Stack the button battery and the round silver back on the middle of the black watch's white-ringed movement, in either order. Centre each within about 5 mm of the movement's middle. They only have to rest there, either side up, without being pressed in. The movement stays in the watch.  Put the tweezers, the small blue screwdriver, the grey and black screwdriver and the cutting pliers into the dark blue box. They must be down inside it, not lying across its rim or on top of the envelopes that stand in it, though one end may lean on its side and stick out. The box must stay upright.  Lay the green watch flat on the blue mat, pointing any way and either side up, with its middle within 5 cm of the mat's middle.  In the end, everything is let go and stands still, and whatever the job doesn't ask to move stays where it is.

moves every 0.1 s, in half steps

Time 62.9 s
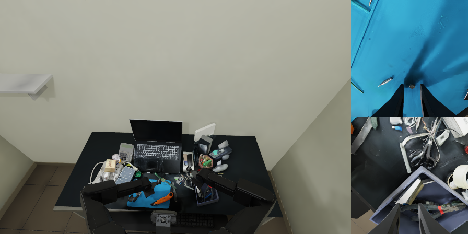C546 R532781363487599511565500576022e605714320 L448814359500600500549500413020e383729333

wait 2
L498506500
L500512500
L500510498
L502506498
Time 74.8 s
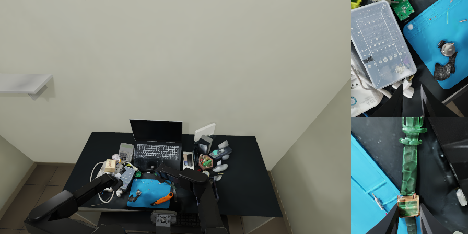C546 R473814382501600500561500580025e533729347 L404785365522594526577500436021e351701299

R500498502500500500491
R500500500500500500491
R500500500500500500491
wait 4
R499486490
R499470480
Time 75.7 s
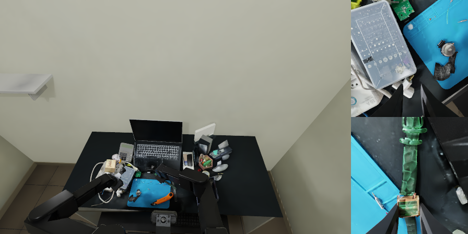C546 R473813381502600499561499579025e534729347 L404785365522594526577500436021e351701299

R488444463
R492422462
R474432457500466506490
R453456448500434506490
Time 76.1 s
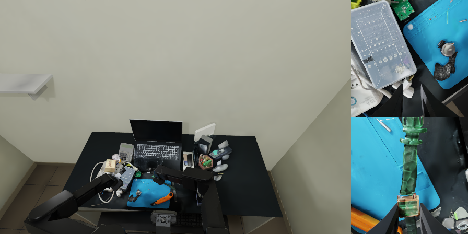C546 R470803373501600499549501587025e538725349 L404785365522594526577500436021e351701299

R449480443500426502490
R445490439502424500490
R437488437502422502490
R439488437502422502490
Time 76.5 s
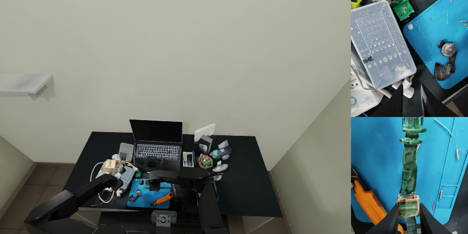C546 R460802361500600498496502600025e531721350 L404785365522594526577500436021e351701299

R451496451502432500490
R462504462502440500490
R479524485504470498490
R492540500504494498490e481534487
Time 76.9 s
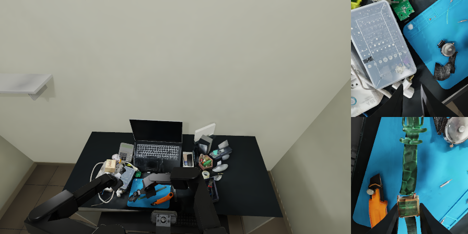C546 R454804355500600501462499593025e522719350 L404785365522594526577500436021e351701299

R500544504e495544486
R497544488494504500490
R498530494
R496520500
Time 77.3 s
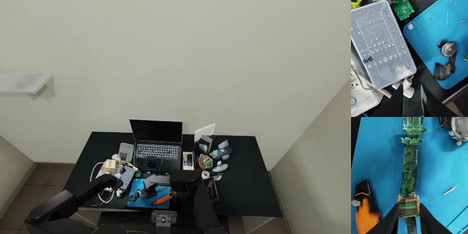C546 R454810355501600501464499593024e521724348 L404785365522594526577500436021e351701299

R496518494
R498520492e499526490
R498514492e502522492
R491506488494504502490
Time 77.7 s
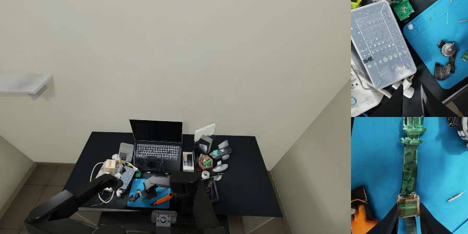C546 R454813355501600501463500593024e520727347 L404785365522594526577500436021e351701299

R496500496
R496500496
R494500494
R494498494
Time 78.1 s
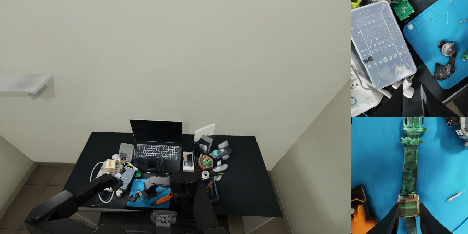C546 R454813355501600501463500593024e520727347 L404785365522594526577500436021e351701299

R496500494
R496500494
R496500496
R498500496
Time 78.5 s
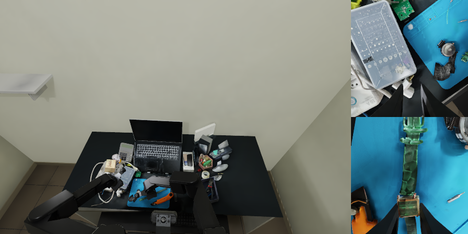C546 R454813355501600500464500593024e520727347 L404785365522594526577500436021e351701299

hold
hold
hold
R500500500500500500515
R500500500500500500515
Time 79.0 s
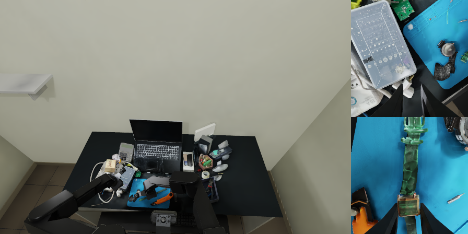C546 R453813355501600500463500593031e520727347 L404785365522594526577500436021e351701299

R500500500500500500513
hold
hold
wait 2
R502474500
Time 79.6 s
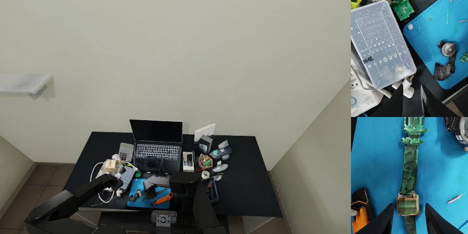C546 R454813354501600499464501593038e521727347 L404785365522594526577500436021e351701299

R502448500
R524418501502508508500
R559402515505520510500
R599416515503530512500
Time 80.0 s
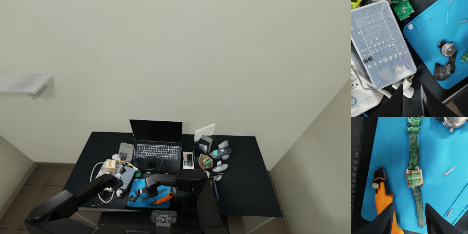C546 R460800354498600499476500597038e533724349 L404785365522594526577500436021e351701299

R606434504503534514500
R588450489499526512500
R567458488499520512500
R544468494502514508500
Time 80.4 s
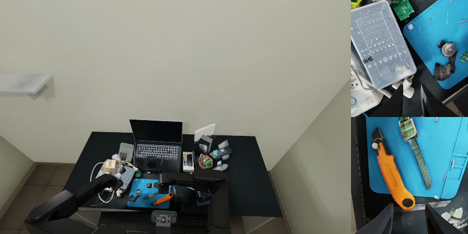C546 R476791355491600500497499600038e556722348 L404785365522594526577500436021e351701299

R532474492502508506500e540470500
R524484495500506504500e524466503
R526486505
R516488507
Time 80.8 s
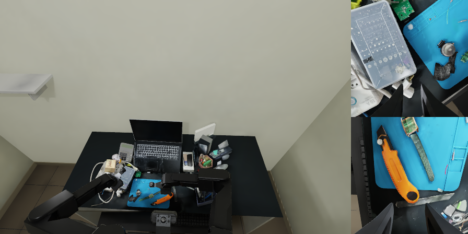C546 R479789354488599500501500600038e560720347 L404785365522594526577500436021e351701299

R510494503
R508494504
R508494504
R506496506
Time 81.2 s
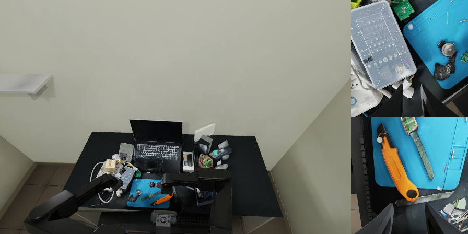C546 R480788354488599501500499600038e561719347 L404785365522594526577500436021e351701299

R504498504
hold
hold
hold
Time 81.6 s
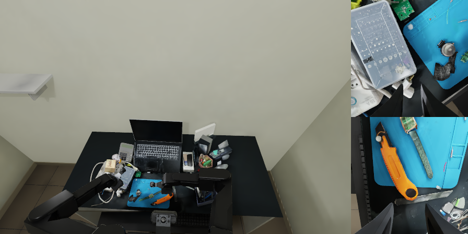C546 R480788354488599501500499600038e561718347 L404785365522594526577500436021e351701299

hold
hold
hold
hold
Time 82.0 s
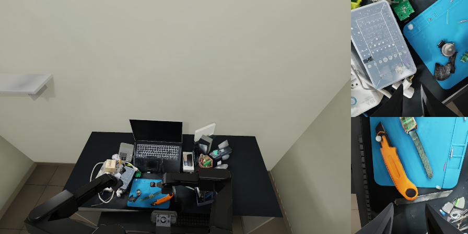C546 R480788354488599501500499600038e561718347 L404785365522594526577500436021e351701299

hold
hold
hold
hold
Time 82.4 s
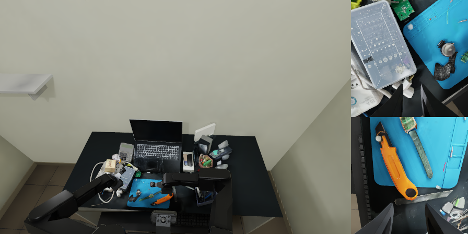C546 R480788354488599501500499600038e561718347 L404785365522594526577500436021e351701299

done
